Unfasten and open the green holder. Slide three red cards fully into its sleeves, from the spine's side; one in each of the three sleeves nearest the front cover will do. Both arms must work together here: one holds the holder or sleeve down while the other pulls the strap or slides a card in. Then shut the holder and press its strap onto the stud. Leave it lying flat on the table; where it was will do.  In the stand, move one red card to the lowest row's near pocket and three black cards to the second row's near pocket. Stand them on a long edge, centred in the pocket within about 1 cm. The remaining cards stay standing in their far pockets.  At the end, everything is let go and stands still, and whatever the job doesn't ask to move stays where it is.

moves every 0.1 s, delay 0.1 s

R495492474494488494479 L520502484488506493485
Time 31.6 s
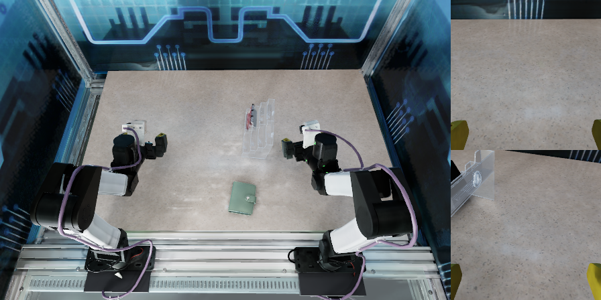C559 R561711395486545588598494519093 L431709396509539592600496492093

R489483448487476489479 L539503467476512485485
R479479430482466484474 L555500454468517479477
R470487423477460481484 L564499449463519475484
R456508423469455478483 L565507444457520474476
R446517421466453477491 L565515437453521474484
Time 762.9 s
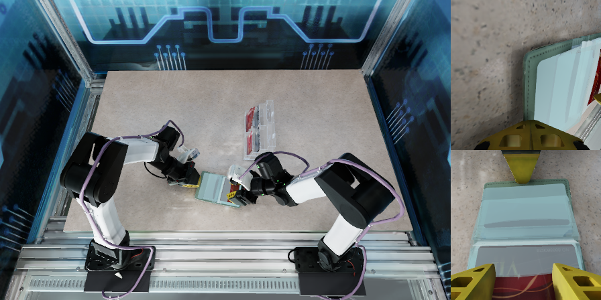C559 R500726352422560517523502597041 L475728357565574483573433484000

hold
R499502500 L500501500
R498504501 L500503500
R496505501 L500504500
R495506501 L500505500
R494506501 L499504500
R493507500 L499503499
R493507501498500498500 L499503499
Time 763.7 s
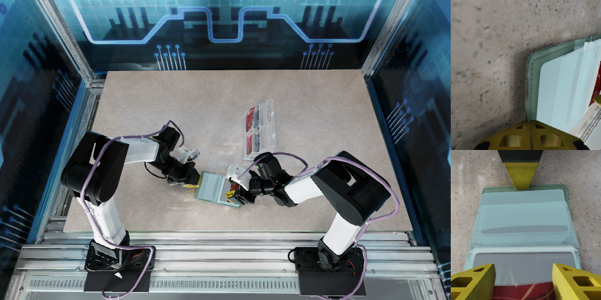C559 R498726353420558518523500597041 L475729357564574483573433484000

R492508501498500497500 L499503499
R495508501497500497500 L499503499
R498508500497500496500 L499503499
R500508500497500496500 L499503498
R500508500497500496500 L499502498
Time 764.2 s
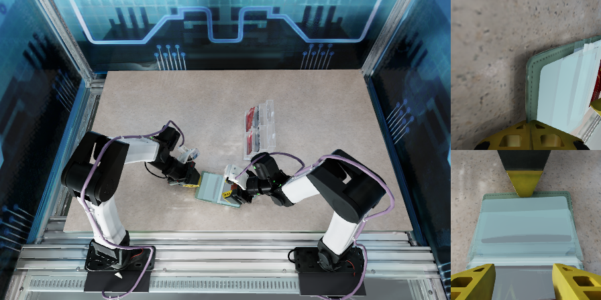C559 R496726353420557518522500598041 L475729357565574483573433484000

R500508500497500496500 L499502498
R500508500497500496500 L499502498
R502508499497500496500 L499501498
R503508497497500496500 L499502498
R504507496498501497500 L499502498
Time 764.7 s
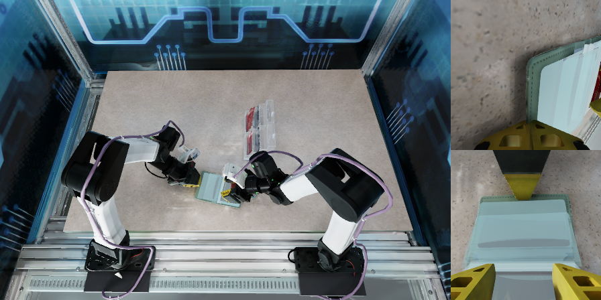C559 R495726354420557517522501598041 L476729357565574483573433484000

R503507497498501497500 L499502498
R503506497498501498500 L499501498
R504506497 L499501498
R504506497 L499501498
R504506497 L499501498
R504506497
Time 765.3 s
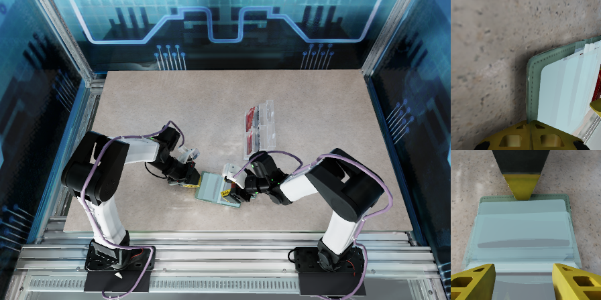C559 R495726354420557518522500598041 L475729357565574483573433484000

R503506497
R503506497
R503506497
R504506497497500494500
R504505497497500490500
R505505497496500486500
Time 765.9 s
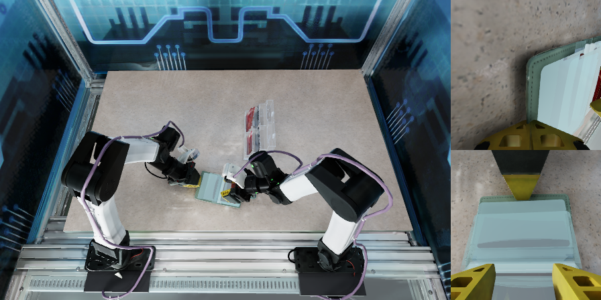C559 R495726355421558517522501598041 L475729357565574484573433483000

R507506495495500484500
R509505494495500483500
R509505494495500484500
R508505494496500487500
R507505495497500491500
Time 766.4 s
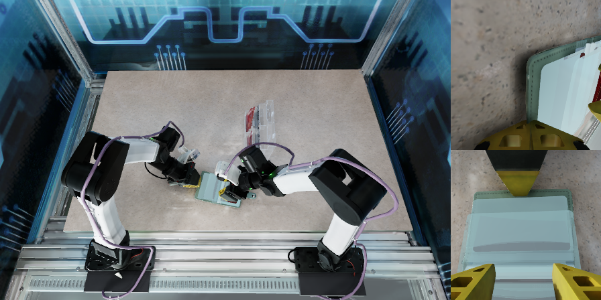C559 R494726355430570515522501598041 L475730357565574483573433484000

R506504495498500494500
R504504495498500496500
R502504496498500497500
R501504496498500497500
R501504496
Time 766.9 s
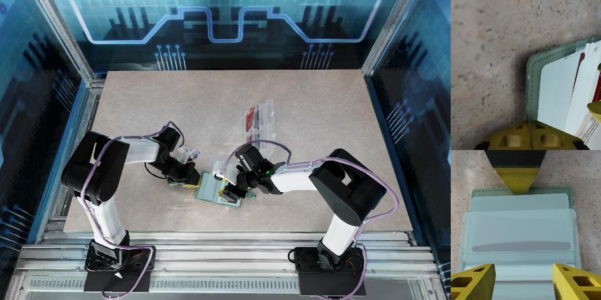C559 R493726355433573515522501598041 L475730357565574483573433484000

R501504496
R501504496
R502504496
R502504496
R502503496
R502504496
R502503497
R503498496 L500497500
R503492496498500500500 L500494500
R505487496 L500492500
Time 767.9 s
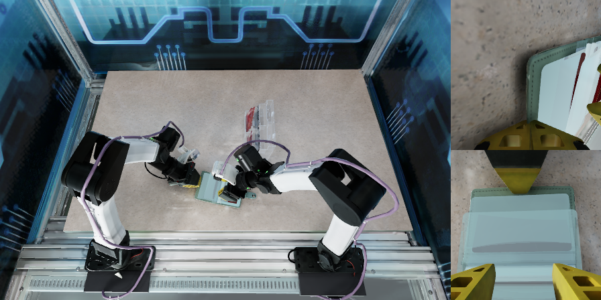C559 R493726355434574515522500598041 L475730357565575483573433484000

R507482496 L501489500
R514479494499500503489 L503488500500500498514
R520477495501500507489 L506486502500500496508
R525477495503500511481 L508485503501500494510
R526476497505499513487 L509487503500500493500
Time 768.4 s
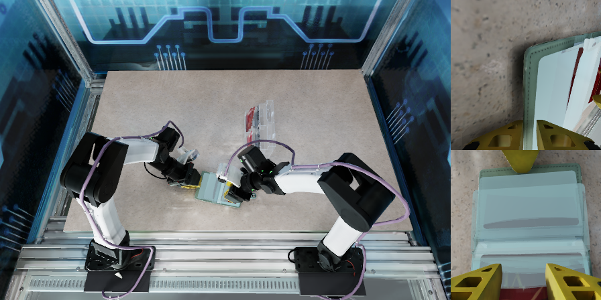C559 R500726352438577512524504597028 L475729356564574482573433485010

R523478497506497514485 L511485503500500491511
R520481497507496514492 L513484502500500490508
R517484498508495514492 L516484502500501489506
R512483500509494515500 L516486502501501489500
R502479504510494514500 L515486503502501489500
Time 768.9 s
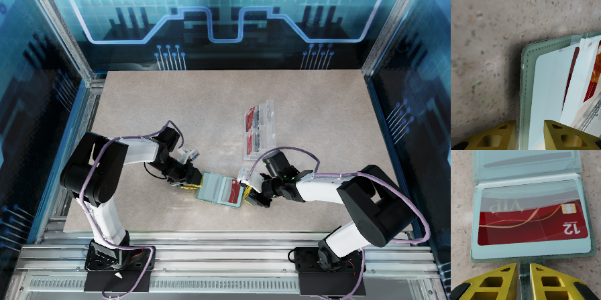C559 R514728348436576512527508596006 L476728356566573481572432488022

R495482506511494513500 L516488502502501488500
R493487506510495511500 L518490501501501488500
R493491507510496511500 L517489501502502489500
R493494507509497510500 L517489502502502489500
R493494507508497509500 L517489501502503489500
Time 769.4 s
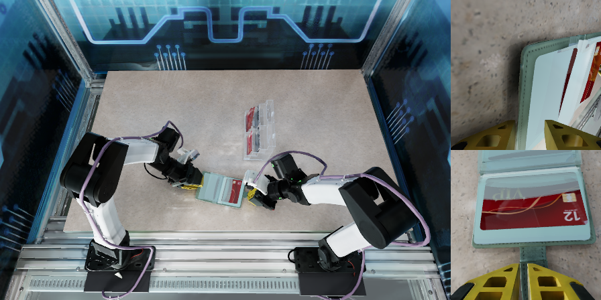C559 R516729347432572512524506597004 L476728355567572482571431490022

R495497506507498507500 L517489501503503489500
R497500505506498505500 L516489501503503489500
R498501504505499504500 L516489501503503489500
R499503503504499503500 L516489501503504489500
R500506504505500502500 L516489501503504489500
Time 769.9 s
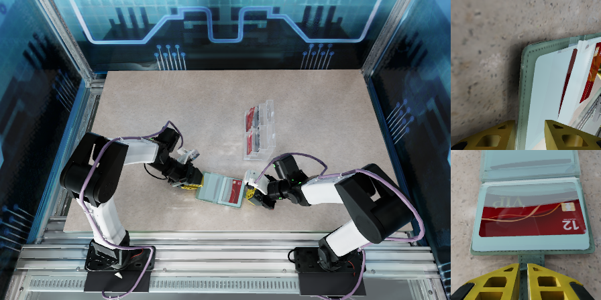C559 R515729348428568513523506597004 L476728355568571482571430491022

R500507504505500502500 L516489501503504489500
R500505504505500501500 L516489501503503489500
R499504505505500501500 L516489501503503489500
R500505505505500500500 L516489501503503489500
R500504505505500500500 L516489501503504489500
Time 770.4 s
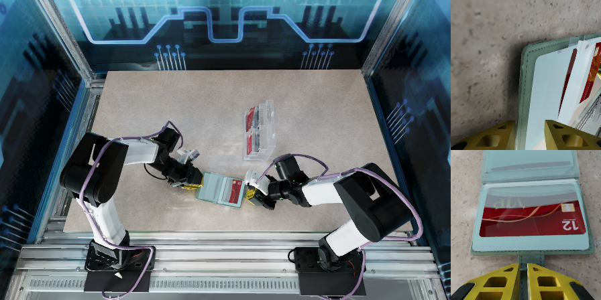C559 R515729348426566513522506597004 L477728355568571482571430491022

R500504505505500500500 L516489501503504489500
R500505505505500500500 L516489501503504489500
R500505505505500500500 L516489501503504489500
R500505505505500499500 L516489501503504489500
R499504505505500499500 L516489501503504489500
R500505505505500499500 L516489501503504489500
